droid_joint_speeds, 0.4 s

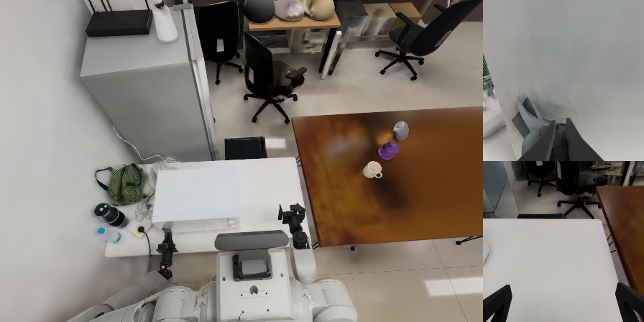R joints 32 -4 -2 126 -5 -27 1, 441 -234 264, 92 4 -38, 4 -100 -1, 89. L joints -25 66 -40 -100 41 -48 -38, 346 420 143, 100 2 -9, 2 -100 0, 9. Camera 36 30 1490, 49 -2 -87, -4 -100 0

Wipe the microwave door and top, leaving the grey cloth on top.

[0.00, 0.00, 0.00, 0.00, 0.00, 0.00, 0.00, 0.01, -0.10, -0.15, 0.17, -0.04, -0.11, 0.14, 0.02, 1.00]
